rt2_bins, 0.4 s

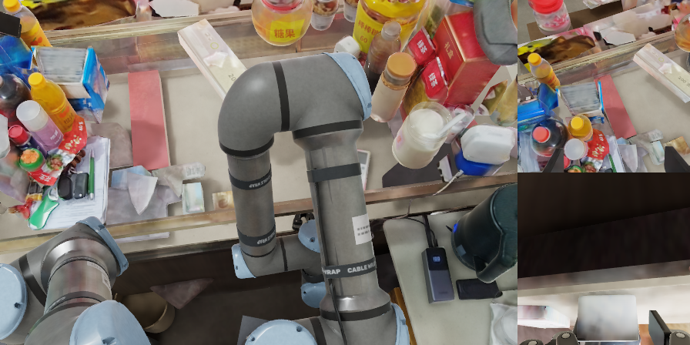R 431 -288 18, 86 5 -51, -5 100 1, 58. L 379 290 675, 48 -3 -88, -1 -100 2, 87. Camera -52 -211 1303, 39 7 -92, 19 -98 0

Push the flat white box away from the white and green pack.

0 126 144 128 127 128 130 86 128 128 128 128 128 128 2
